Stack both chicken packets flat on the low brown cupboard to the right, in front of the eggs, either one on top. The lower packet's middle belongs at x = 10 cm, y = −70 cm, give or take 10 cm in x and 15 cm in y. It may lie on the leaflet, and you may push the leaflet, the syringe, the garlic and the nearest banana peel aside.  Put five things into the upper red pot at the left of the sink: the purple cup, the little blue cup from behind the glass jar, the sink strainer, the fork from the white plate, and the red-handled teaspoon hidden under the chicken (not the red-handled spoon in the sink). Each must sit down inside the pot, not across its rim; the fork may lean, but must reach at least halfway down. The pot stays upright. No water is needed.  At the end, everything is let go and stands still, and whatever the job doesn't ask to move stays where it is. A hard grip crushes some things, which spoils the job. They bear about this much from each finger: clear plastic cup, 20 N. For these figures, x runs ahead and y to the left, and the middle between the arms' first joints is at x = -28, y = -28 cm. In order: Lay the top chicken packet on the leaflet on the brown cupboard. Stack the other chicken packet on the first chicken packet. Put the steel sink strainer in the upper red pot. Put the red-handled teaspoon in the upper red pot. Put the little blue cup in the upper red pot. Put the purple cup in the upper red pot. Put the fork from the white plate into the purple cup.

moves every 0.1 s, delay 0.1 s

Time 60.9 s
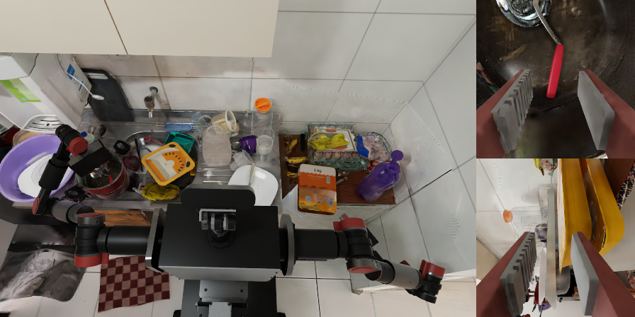C561 R621808346450501586500600499024e649740264 L358764378500600500575500566033e331731330

L501487501500500500509
L501486502500500500513
L501486502500500500509
L501486502500500500513
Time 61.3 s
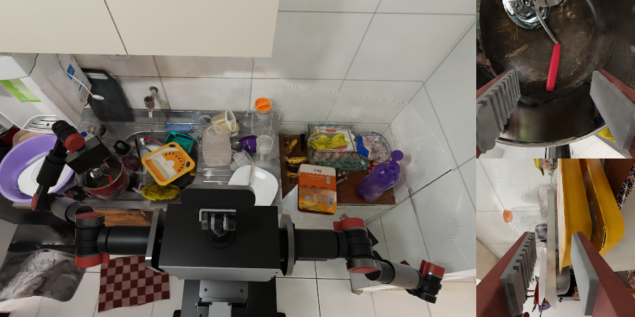C561 R621808346450501586500600499024e649740264 L358759379500600500575500566051e331728333

L501487502500500500509
L501487501500500500512
L501487501500500500508
L500493501
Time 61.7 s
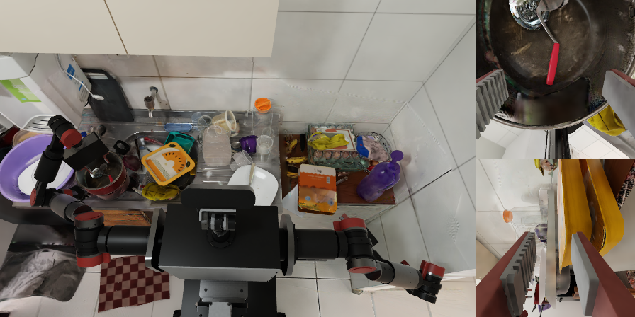C561 R621808346450501586500600499024e649740264 L358753379500600500575500566068e331725335

L500498501e497495498
Le497496498
hold
hold
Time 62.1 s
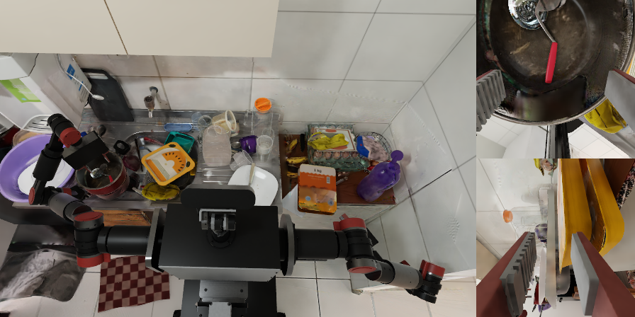C561 R621808346450501586500600499024e649740264 L359752380500600500575500566070e331723336

hold
L507501507501500498500e503501504
L526504528503500492500e512504516
L550506552505500487500e524506531
L570503569506501484500e536504543
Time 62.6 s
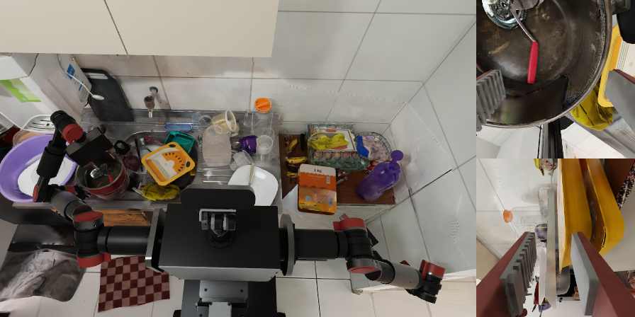C561 R621808346450501586500600499024e649740264 L366753387508600502575493566070e335724341

L583498577507502484500e545498549
L587492575508503487500e549491548
L582488566508503491500e548486542
L568487550508503495500e541484532
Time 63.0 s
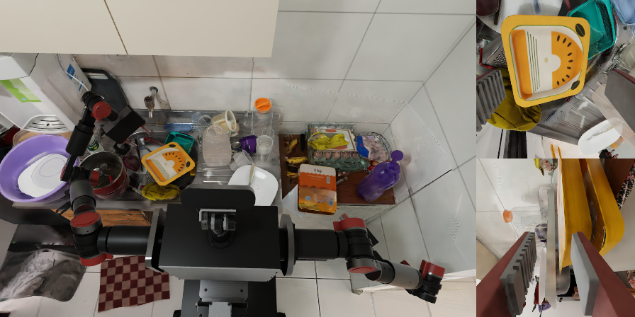C561 R621808346450501586500600499024e649740264 L400753417528595511572471563070e352723358

L543490530506502498500e526489518
L516496511e510495507
L502499502
hold
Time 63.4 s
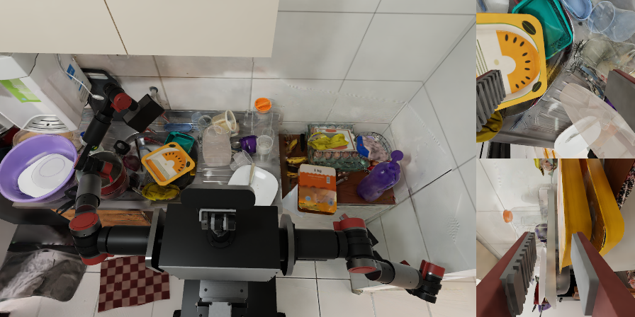C561 R621808346450501586500600499024e649740264 L416750428532593516573465559070e363719366

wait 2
L505503506e505500502
L518512520501498500500e516500508
L534523535503497501500e530501513
L545531545506498503500e543501516
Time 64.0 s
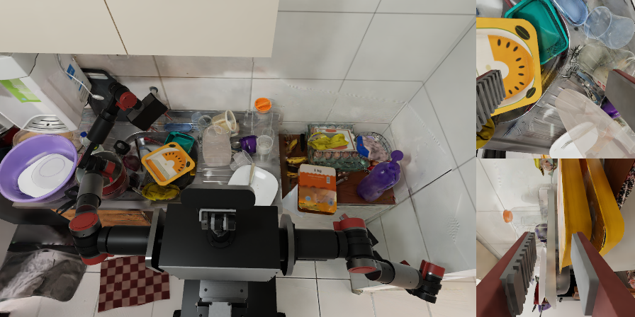C561 R621808346450501586500600499024e649740264 L420754434531593518571465560070e368719368

L550534549508499506500e550499516
L549532546510500509500e552496513
L544524540511502510500e549495509
L535516530510503508500e539496505
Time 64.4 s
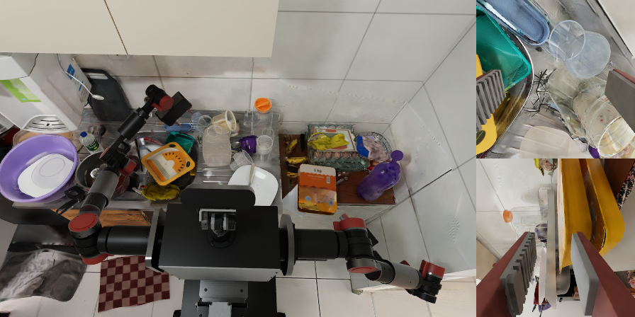C561 R621808346450501586500600499024e649740264 L440768453521593530574464557070e386719373

L522508517507503505500e523497502
L509503507503501502500e509499501
hold
hold
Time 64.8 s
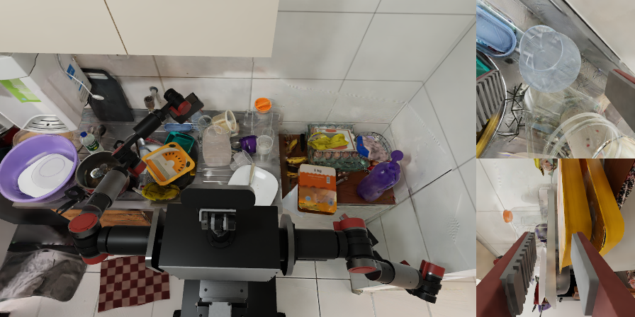C561 R621808346450501586500600499024e649740264 L448771459517591537578465552070e396718374

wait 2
L500505501
L499510502
L499512503
L500512503
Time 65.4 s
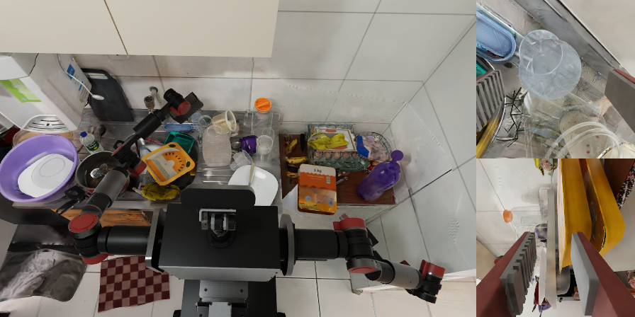C561 R621808346450501586500600499024e649740264 L447772460517591538578464552070e397718374

L501513503
L502513504e510507498
L502512504e512507498
L503512504
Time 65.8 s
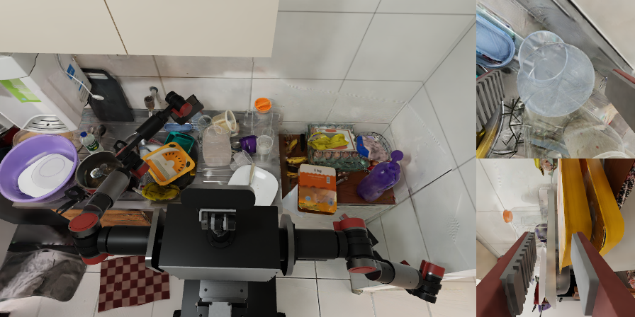C561 R621808346450501586500600499024e649740264 L448778462516591538578464552070e399720374

L503511504
L503510504
L501506503
L500502501
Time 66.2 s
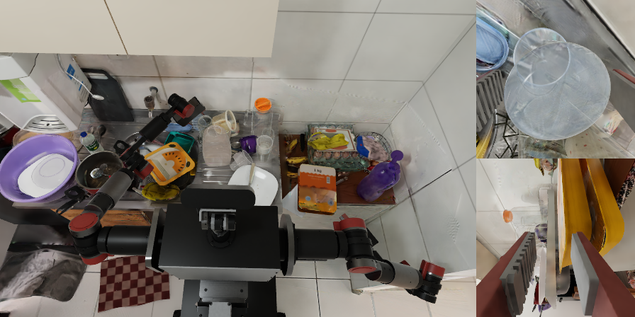C561 R621808346450501586500600499024e649740264 L448783463516591538578465552070e402720373

hold
L500500500500500500495
L501500500500501500495
L500500500500500500493
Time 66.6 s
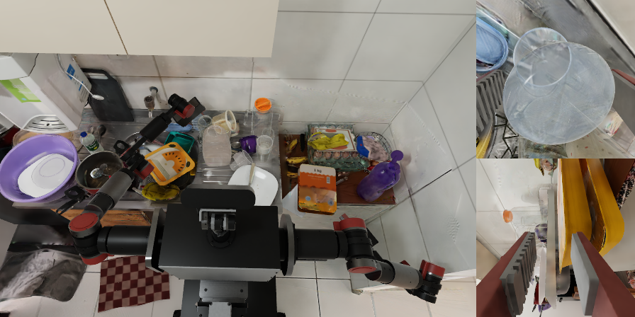C561 R621808346450501586500600499024e649740264 L448783463516591538578465552067e403720373

L500500500500500500493
L500500500500500500493
L500500500500500500493
L500500500500500500493
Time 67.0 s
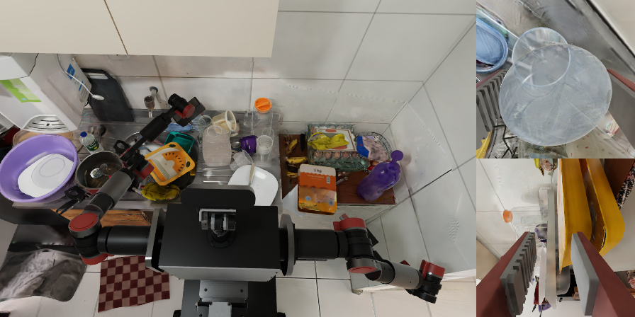C561 R621808346450501586500600499024e649740264 L448783463517591538578465552059e403720373

L500500500500500500493
L500500500500500500495
L500500500500500500495
L499496500500500500506
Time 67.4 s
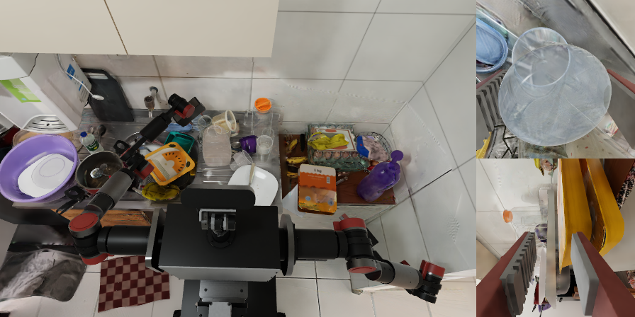C561 R621808346450501586500600499024e649740264 L448783463517591538578465552058e403720373

L499491500
L498488500
L497488500
L496488500
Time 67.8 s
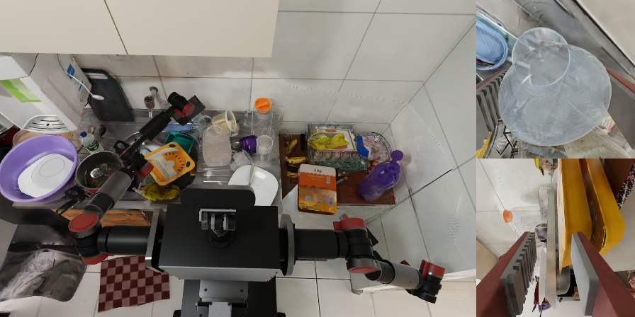C561 R621808346450501586500600499024e649740264 L448780463516591538578465551058e402719373

L496489500e501500500
L495489500e502501499
L495490500
L498494500
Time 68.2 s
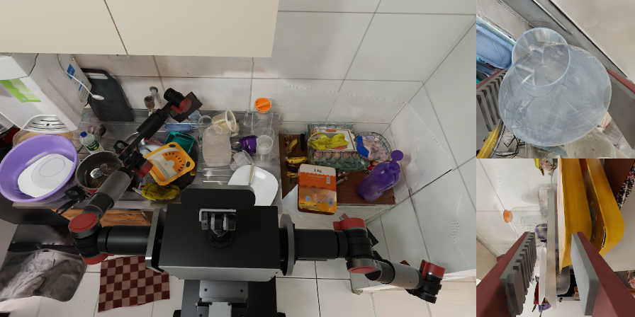C561 R621808346450501586500600499024e649740264 L446775464516591538578465552058e401719374

hold
hold
hold
L497497498499502500500e496499500
L490487490497506498500e485498501
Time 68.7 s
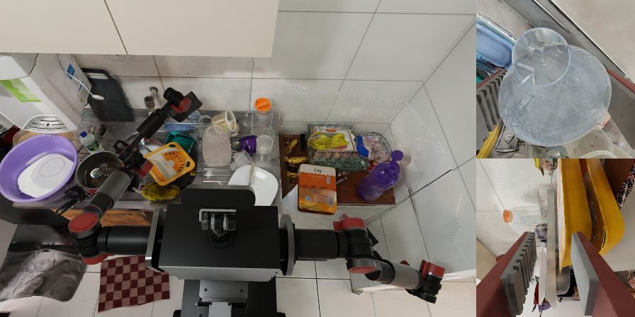C561 R621808346450501586500600499024e649740264 L446774463517591537578465551058e400719374

L481472480495511495500e470497500
L472459469495516494500e458494499
L467448459496521494500e451491496
L463442451498526494500e449489493
